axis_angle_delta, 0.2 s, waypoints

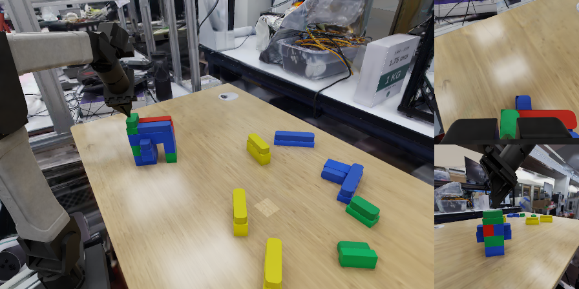R 217 330 172, 21 61 -76, 95 -32 0, 0. Camera 161 -406 514, 34 76 -55, 90 -43 -5

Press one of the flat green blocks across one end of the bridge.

position: 0.0 -0.7 0.2; rotation: -0.54 -0.82 -0.17 0.6
